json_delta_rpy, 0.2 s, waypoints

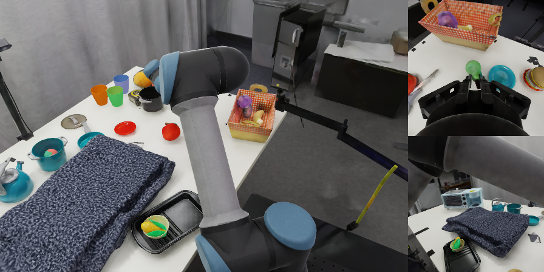R 527 -474 77, -51 -29 -81, -50 87 0, 18. Camera -49 472 892, 38 -67 -64, -87 -50 0

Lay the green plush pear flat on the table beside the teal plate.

{"arm": {"position": {"x": 0.3, "y": -0.7, "z": -6.1}, "rotation": {"roll": -0.1, "pitch": 0.1, "yaw": 0.0}, "grip": 0.00}}
